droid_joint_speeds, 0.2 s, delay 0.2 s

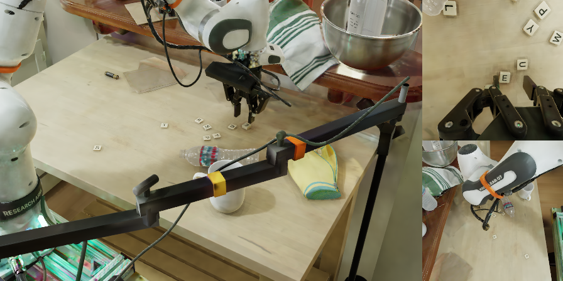R joints -11 28 -7 -112 6 139 -20, 590 -185 40, 0 1 -100, 4 100 1, 44. Camera -375 -796 811, 64 48 -60, 60 -80 0

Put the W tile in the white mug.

[-0.03, -0.13, 0.11, -0.21, -0.06, 0.08, -0.59, 0.51]
